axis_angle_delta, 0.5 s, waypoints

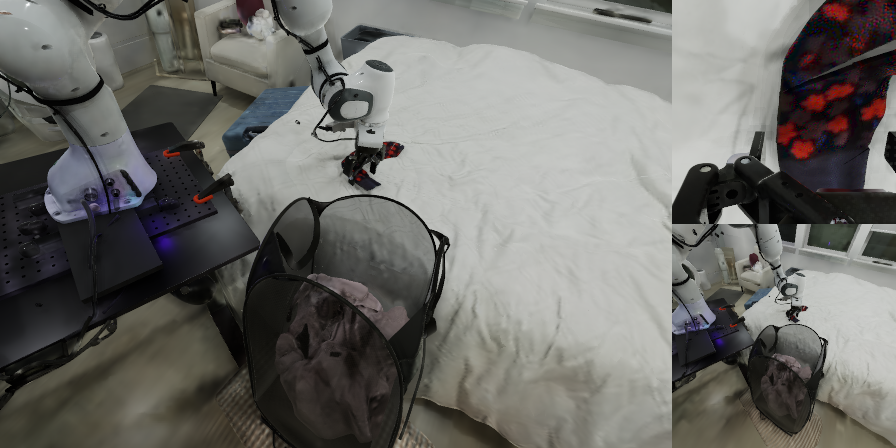R 592 -214 77, 1 -1 -100, 100 4 1, 87. Camera -7 -753 722, 47 49 -73, 78 -62 8

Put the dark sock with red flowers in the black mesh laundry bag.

position: -0.4 0.2 -1.7; rotation: 0.20 0.68 0.70 1.2; gripper: 2.8
